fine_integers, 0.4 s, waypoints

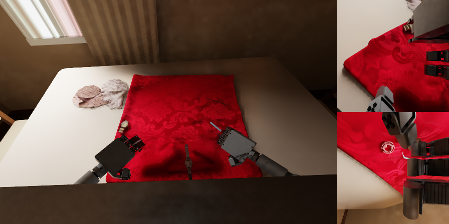R 381 -309 43, 42 -38 -82, -89 -36 -29, 0, tips -61 -85 118, -59 -91 115, -32 -94 96, -6 -90 64. L 295 173 93, 3 7 -100, 97 -24 1, 85, tips -58 67 139, -77 161 130, -56 189 129, -11 105 32. Base. Camera 55 3 717, 62 -1 -78, -3 -100 -2
38052,-30925,4312,23688,-17474,9168,0,-6114,-8540,11756,-5876,-9122,11489,-3151,-9378,9599,-575,-9018,6371,29526,17287,9258,-24479,-19087,-977,8497,-5838,6651,13927,-7656,16056,13015,-5571,18863,12926,-1115,10497,3237,0,0,0

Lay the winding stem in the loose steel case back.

38969,-31157,4344,23382,-17168,9304,0,-6107,-8518,11774,-5875,-9117,11481,-3150,-9365,9574,-573,-9022,6388,29548,17258,9227,-24566,-19085,-946,8641,-5811,6724,13881,-7619,15986,13010,-5561,18844,12928,-1116,10497,3233,-1,-2,-7
